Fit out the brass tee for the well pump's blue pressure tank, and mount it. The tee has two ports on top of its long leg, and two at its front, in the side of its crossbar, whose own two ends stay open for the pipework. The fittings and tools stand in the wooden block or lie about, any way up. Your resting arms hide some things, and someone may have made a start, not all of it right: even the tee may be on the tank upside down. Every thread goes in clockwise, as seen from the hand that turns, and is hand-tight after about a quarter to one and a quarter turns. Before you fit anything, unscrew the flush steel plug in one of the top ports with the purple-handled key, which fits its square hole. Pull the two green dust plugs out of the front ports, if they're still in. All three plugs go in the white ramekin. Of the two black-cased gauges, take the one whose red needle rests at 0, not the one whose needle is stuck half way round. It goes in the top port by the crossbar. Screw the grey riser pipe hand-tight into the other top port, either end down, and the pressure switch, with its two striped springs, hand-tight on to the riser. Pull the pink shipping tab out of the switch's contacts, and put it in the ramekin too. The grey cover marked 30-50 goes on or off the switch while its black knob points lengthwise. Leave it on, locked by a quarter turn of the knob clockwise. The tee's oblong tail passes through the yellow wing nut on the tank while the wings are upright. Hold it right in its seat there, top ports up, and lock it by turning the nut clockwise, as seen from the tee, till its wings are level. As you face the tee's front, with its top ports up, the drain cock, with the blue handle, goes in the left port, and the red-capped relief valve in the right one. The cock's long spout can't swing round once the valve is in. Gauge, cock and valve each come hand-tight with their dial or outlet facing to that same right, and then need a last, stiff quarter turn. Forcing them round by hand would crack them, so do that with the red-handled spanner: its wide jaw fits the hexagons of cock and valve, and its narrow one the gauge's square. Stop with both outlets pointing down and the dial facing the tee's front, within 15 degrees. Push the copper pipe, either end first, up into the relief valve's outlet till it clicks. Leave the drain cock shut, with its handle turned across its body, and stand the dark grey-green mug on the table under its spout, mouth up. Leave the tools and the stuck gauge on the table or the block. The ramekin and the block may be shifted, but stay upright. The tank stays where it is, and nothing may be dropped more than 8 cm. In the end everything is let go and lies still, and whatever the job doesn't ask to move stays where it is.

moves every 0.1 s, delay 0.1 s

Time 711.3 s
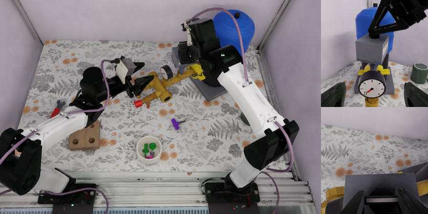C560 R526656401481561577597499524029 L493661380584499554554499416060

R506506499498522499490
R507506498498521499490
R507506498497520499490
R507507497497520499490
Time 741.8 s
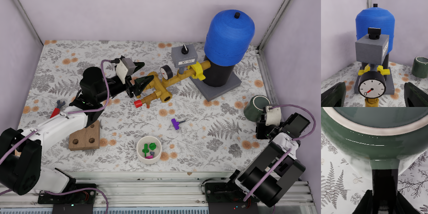C560 R610721361499571571600497504014 L493661380584499554554499416060

hold
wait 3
R495493502505498497490
R490486505510495494490
R481480505514492490490
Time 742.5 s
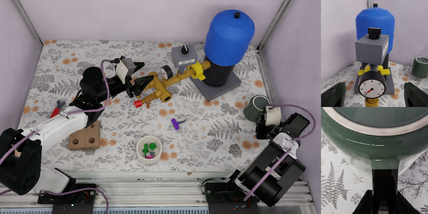C560 R610720362499570571600497504014 L493661380584499554554499416060

R471478503517489488490
R461481500517486487490 L500507499497500501500
R460484498517486487490 L500514499493501502500
R462484498517487487490 L501517495486502503533
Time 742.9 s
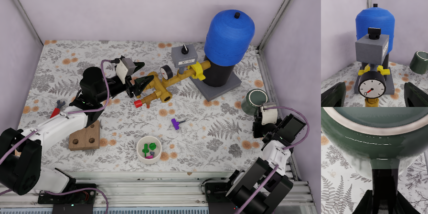C560 R603711363499556583598483512014 L493661380584499554554499416060

R464484498517488486490 L503519491480503503533
R465483499517488486490 L502514487475503503522
R466483500517488485490 L502503483474504501500
R467484500517489485490 L501493481474504500500
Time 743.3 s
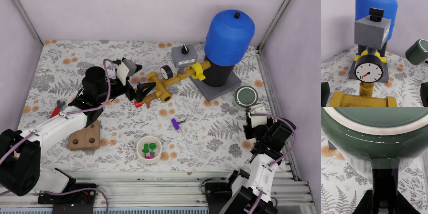C560 R592703364494540591592466521014 L493667379584511553554486417092

R469484500518490485490 L502490478473505499500
R470484500518491485490 L503494476471506500500
R474482500519492484490 L503497475469507501500
R475481501519493484490 L503499474468507501500
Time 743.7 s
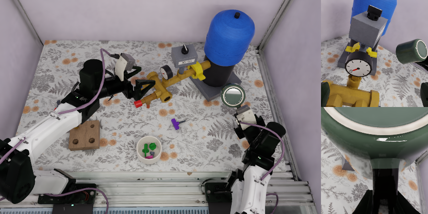C560 R580695364482523596581449527014 L492663376585520549553468421092

R477481501520494484490 L502498474468506500500
R477480501521495485490 L501498473468506500500
R478481501521496485490 L501498472468506500500
R478479501522497486490 L501497472468507500500
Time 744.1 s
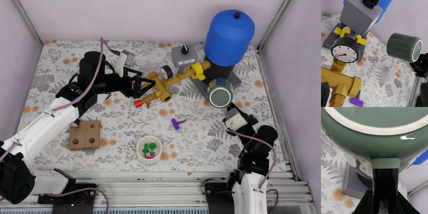C560 R568687363468506595568432527014 L493661371586531540551449431092

R479476501523497486490 L502497473468507500500
R480476501523497486490 L502500474467507501500
R481477502523498487490 L503503475466507501500
R480480502522498487490 L503505475465507501500
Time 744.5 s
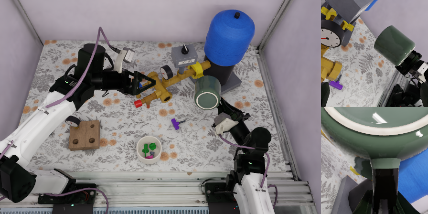C560 R557678362454492588554418520014 L493657366588538528547433443092

R479480501521497488490 L502504475465507501500
R479481501521497488490 L501501476467506500500
R479479501521497488490 L501499478468506500500
R477477501521496489490 L500498479469505500500
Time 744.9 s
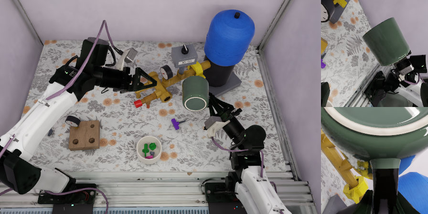C560 R547674362442484580540409511014 L494656361589544514546420460092

R476474502521495489490 L501496481470505500500
R476468503521495490490 L501496485475505499500
R478466504521495492490 L501497488480504499500
R486473503516498495490 L500498491485504499500
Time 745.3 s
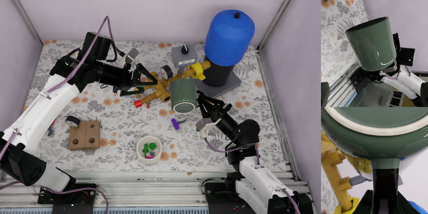C560 R537671362430482569526404502014 L495654358589545503545414477092

R489476503514499496490 L500499493488503499500
R492479503512501497490 L500499494491503498500
R491481504510501498490 L500501495493503498500
R493484505508501499490 L500501495494503498500
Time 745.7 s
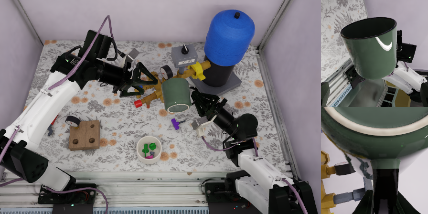C560 R531666361423479560520402490014 L495653357589545499545412482092

R498489506505503500490 L500501496494502499500
R499490507504504501490 L500501497495502499500
R499490506504504501490 L500501498496501499500
R498489507504503501490
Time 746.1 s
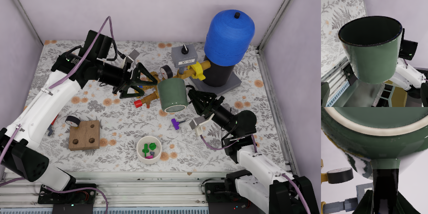C560 R528664361420478555516403485014 L495654356589545496544411485092

R498489507504503501490 L500498499
R499490508503504502490
R501492507502505503490
R503494507501506503490
